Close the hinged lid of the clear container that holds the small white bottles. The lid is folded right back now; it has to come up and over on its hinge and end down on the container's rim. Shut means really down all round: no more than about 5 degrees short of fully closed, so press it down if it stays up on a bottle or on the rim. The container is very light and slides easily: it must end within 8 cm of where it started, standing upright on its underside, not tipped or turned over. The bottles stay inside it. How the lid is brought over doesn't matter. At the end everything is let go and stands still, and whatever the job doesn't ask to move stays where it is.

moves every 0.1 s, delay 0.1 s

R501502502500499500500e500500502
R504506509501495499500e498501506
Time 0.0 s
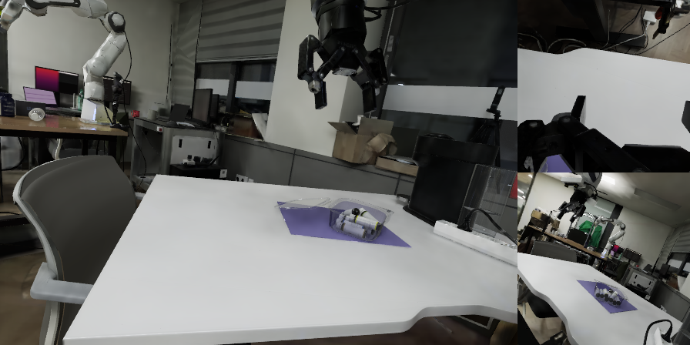C511 R534493355518595474407508465089e586385282

R508513519502490497500e496502514
R514521532504483495500e492503523
R517530544505477493500e488506532
R519538554505470490500e483509539
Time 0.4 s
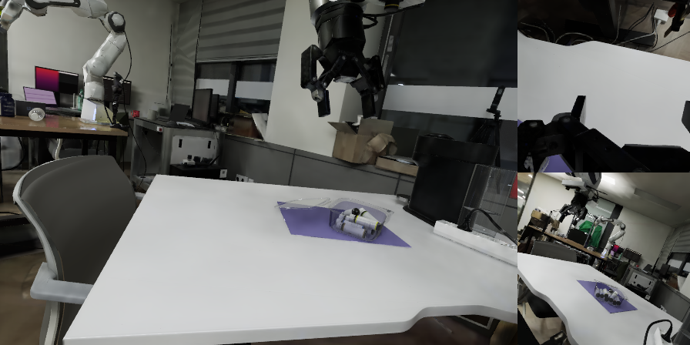C511 R538497361525595479412513454089e584385286

R519543562505465488500e477513545
R518547568504459486500e470517548
R515549573502454483500e464521549
R513550575501450480500e458526547
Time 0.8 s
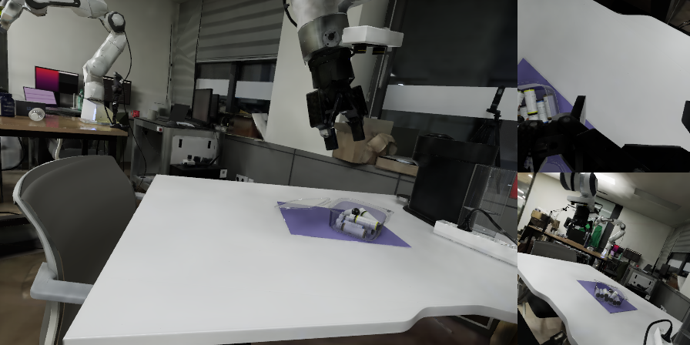C511 R545511378541591497438526426089e578389297

R508549576500447477500e453530544
R503547574498445475500e450533539
R498544571496444473500e448536533
R493541567494445471500e447538527
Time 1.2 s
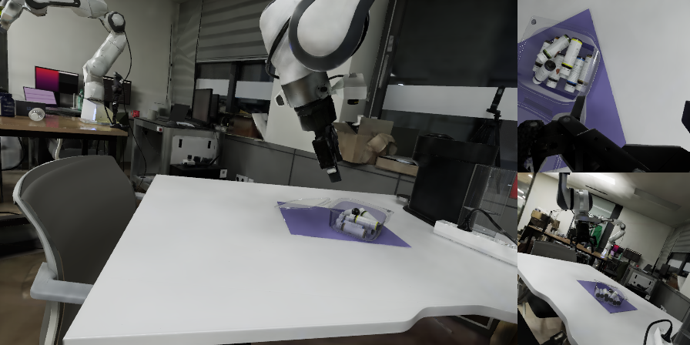C511 R548525398556579524492534406089e566396308

R489536562493446470500e448539520
R485532555493449470500e450538514
R483527548493452471500e455537509
R483523541493457472500e460533505
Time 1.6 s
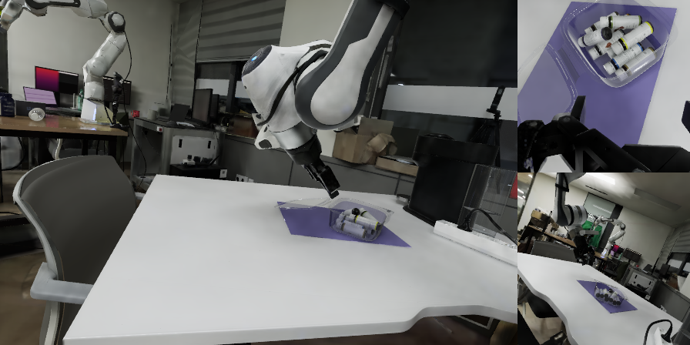C511 R546536412557565550549521415089e553406313

R483518534494464475500e466529502
R485513527495472480500e473524501
R487507521497480486500e481517500
R490502516498487492500e489510500
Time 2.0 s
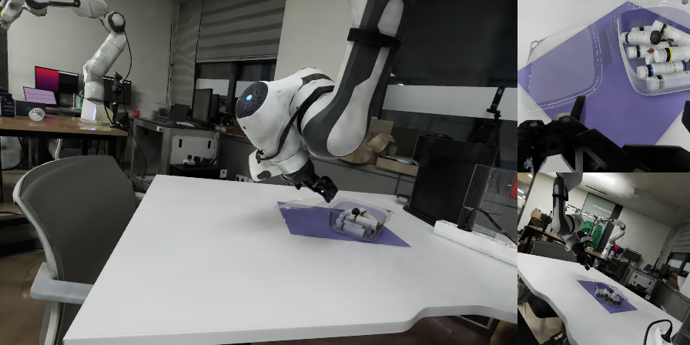C511 R543542419553556563575503434089e545413313

R493499512499492496500
R495497510500495498500
R496497508500497499500
R496498507
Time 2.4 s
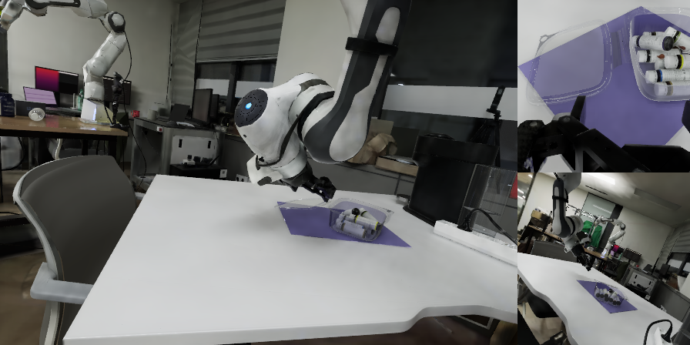C511 R542542420552555565578500437089e543414313

R496499506
R497500504
R499500502
hold
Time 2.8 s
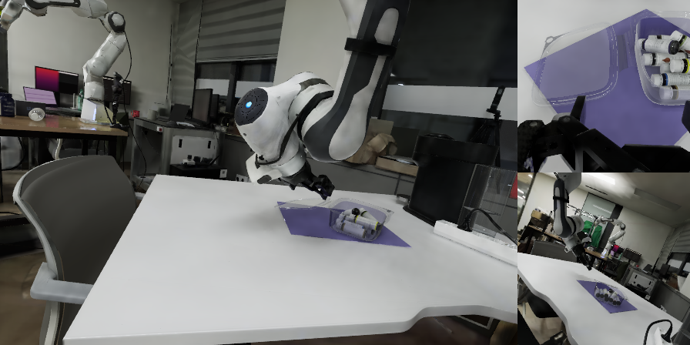C511 R541542422551555566579500439089e542415313

hold
hold
hold
R498509500502500499460
R495518500503500497460
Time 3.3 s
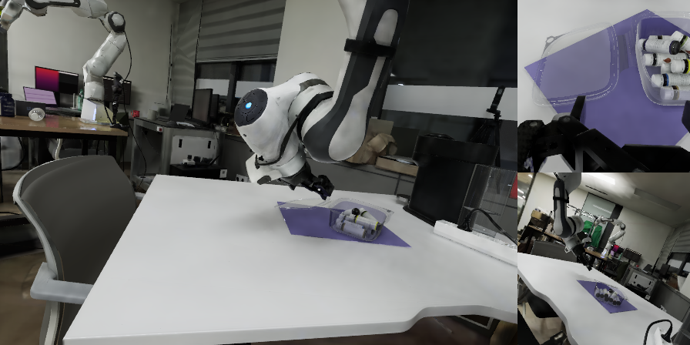C511 R541542422551555566579500439087e542416314

R493529501506501496460
R492536502508502495460
R493541505509502494460
R494544507510502494460
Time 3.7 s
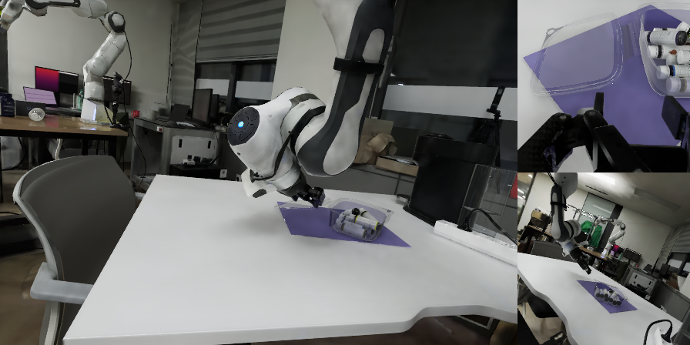C511 R540550422553550568580498440049e536423315

R497542509509502495460
R500539510509502496460
R503528512507502497469
R505518514506502498478
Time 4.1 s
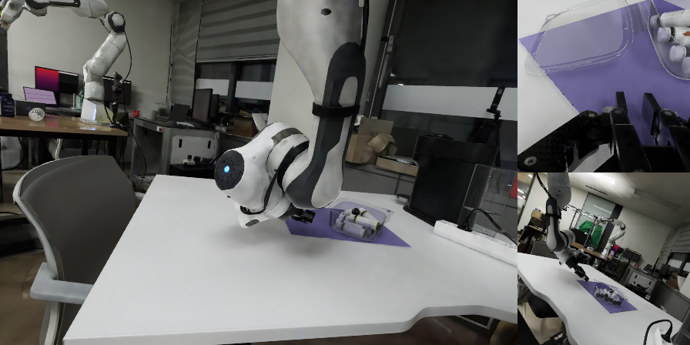C511 R539562424555544571580498440013e530435316

R505508514504502500488
R507504513503503501500
R509504511502503501500
R510504511501503502500
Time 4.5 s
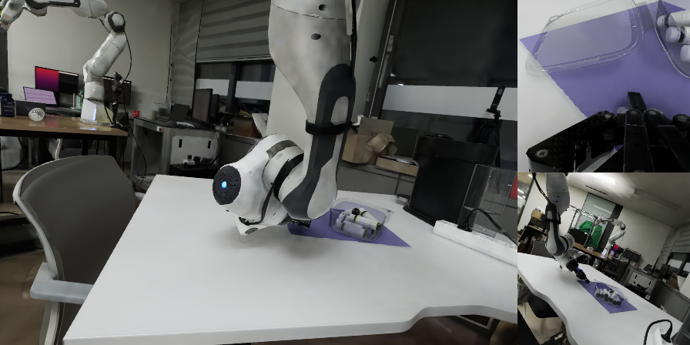C511 R540563427556540573580498440001e529440318

R510504510
R510504510
R509504510
R508504510
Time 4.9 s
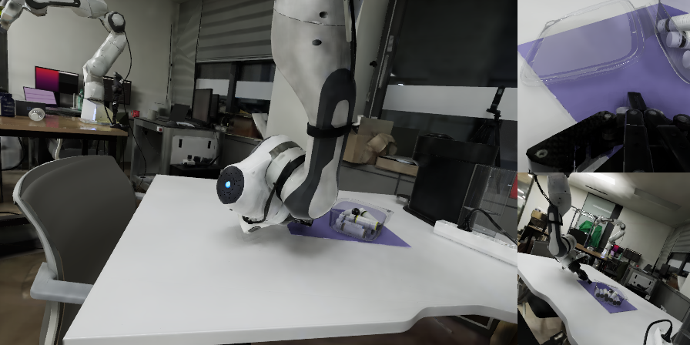C511 R542563430557540572579499439000e529441319

R508504511
R508504511
R508504512
R509504512
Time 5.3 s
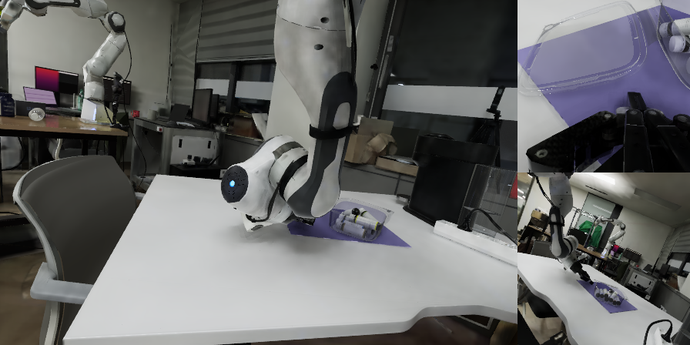C511 R544563433557540572579499439000e530442321

R509504513
R509504513
R508501514
R508499515
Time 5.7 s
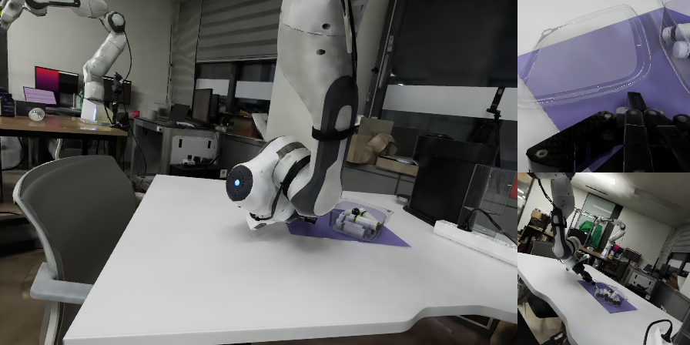C511 R546563436557540572579500438000e531443323

R505494515
R503489514
R498484511
R494479509
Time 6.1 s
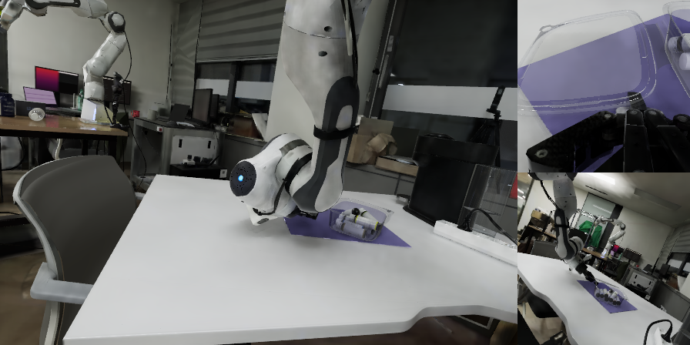C511 R546561441556539573579500439000e532443324

R492473506
R492468505
R496462503498503502500
R501458502497503502500
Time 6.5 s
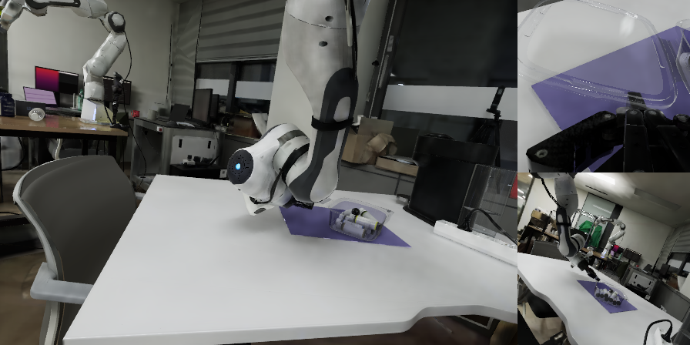C511 R542554444554539574581500441001e533439323

R509454498494504504500
R516452493492505506500
R527455486488505509500
R536458481486505511500
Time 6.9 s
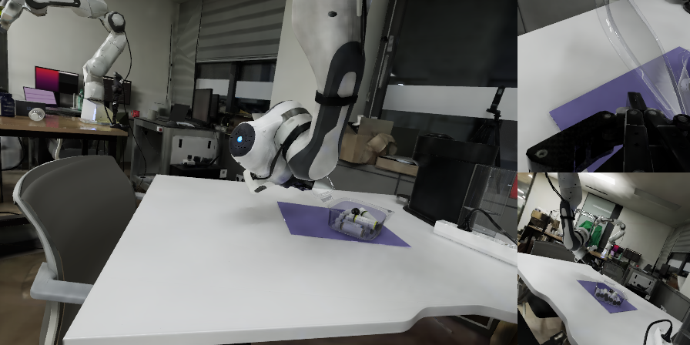C511 R542541447554542573581500441000e538430323

R545467474484504512500
R549475469484504513500
R538485470487504510500
R537492467488503510500
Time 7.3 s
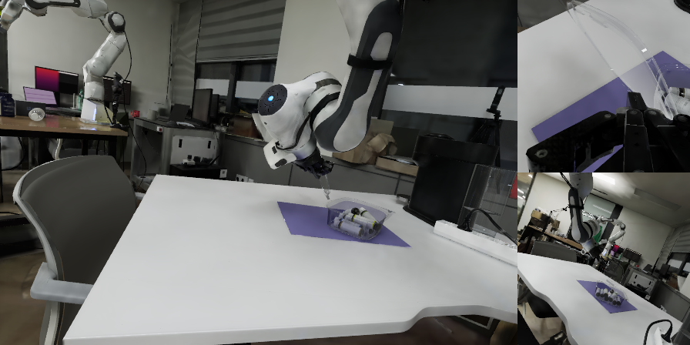C511 R554532445551555567580500440001e548417322

R536497465487503510500
R529499469489502509500
R533497467489502509500
R535494465489502510500
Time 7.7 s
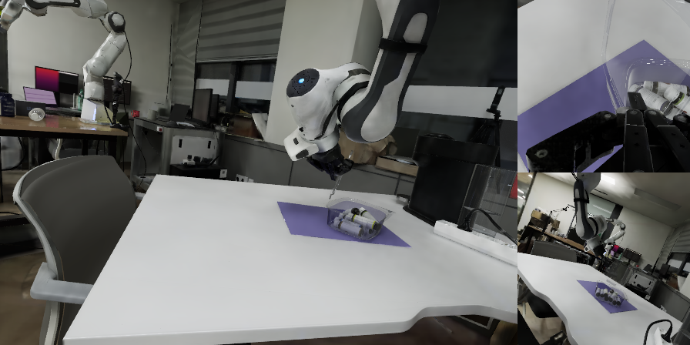C511 R563532440547564561580499440000e556410321

R530494467491502509500
R527489461490502509540
R524484455489502510540
R517485458490502509540
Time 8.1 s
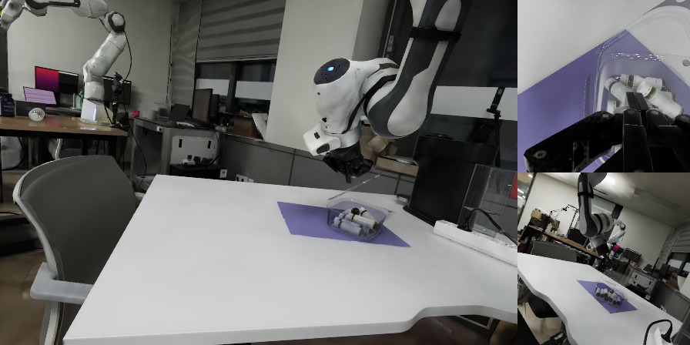C511 R572531433543571555580499439012e563404319

R513476454490502510540
R510468450489502510540
R502460449489502510540
R496454448490502510540
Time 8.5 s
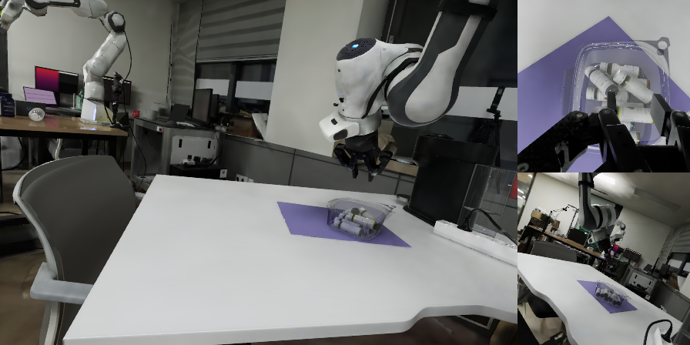C511 R576526426539577550579499439042e571397314

R496464458492502507540
R497476466494501505534
R500489474496502503525
R503498480496502502517
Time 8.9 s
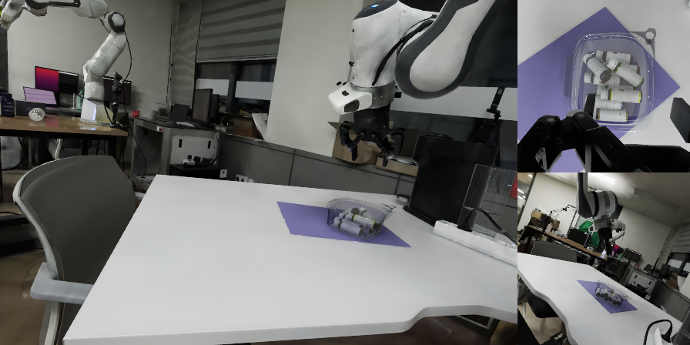C511 R574516419534582546580501440076e580390304

R503500484497502501508
R503500486497502501500
R502498489498502501500
R501497493
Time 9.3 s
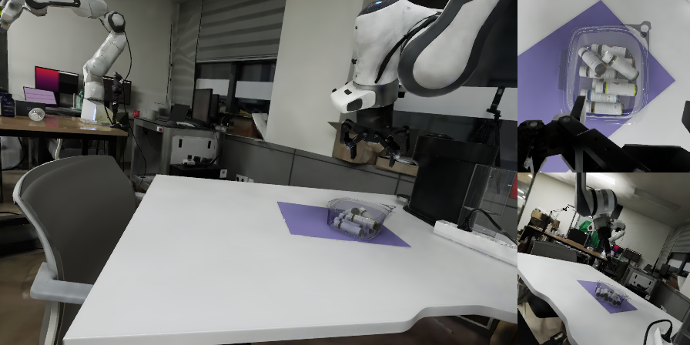C511 R575516415534583543579500439089e582389303

R501497496
R500498498
hold
hold
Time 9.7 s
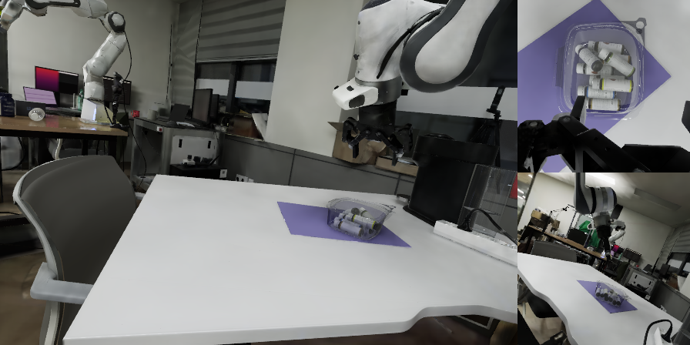C511 R575515414534584543579500438089e584389301

R500501502
R500501502
R500501502
R500501502
R500501502
R500501502
R500501502
R500501502
R500501502
R500501502
R500501502
R500501502
R500501502
R500500502
R500500502
hold
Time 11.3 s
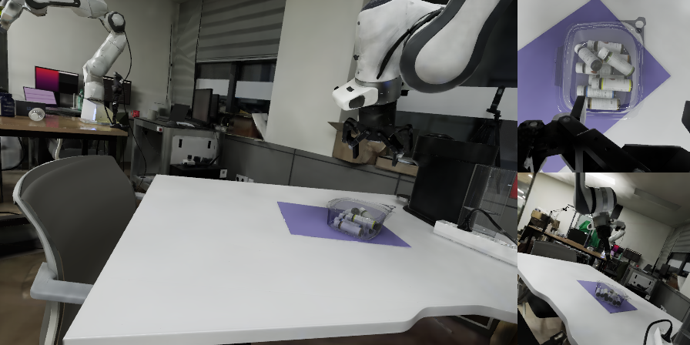C511 R575515414534584543579500438089e583389301

hold
hold
hold
hold
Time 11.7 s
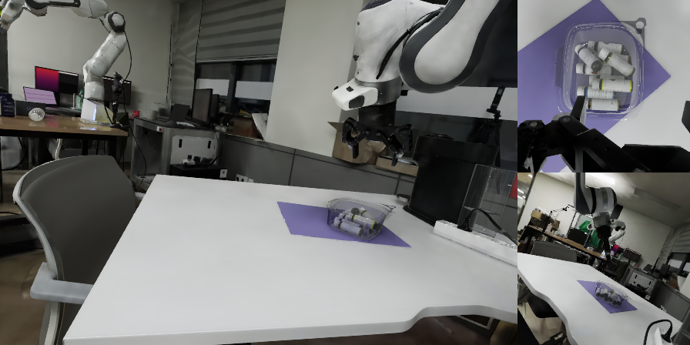C511 R575515414534584543579500438089e583389301

done
